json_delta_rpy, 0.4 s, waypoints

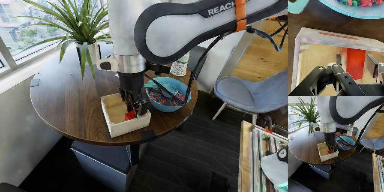R 581 246 24, -20 8 -98, -90 37 22, 46. Camera 424 514 401, 32 -66 -67, -85 -52 10

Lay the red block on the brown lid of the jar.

{"arm": {"position": {"x": 0.5, "y": -0.2, "z": 0.1}, "rotation": {"roll": -0.1, "pitch": -0.1, "yaw": 0.1}, "grip": 0.04}}
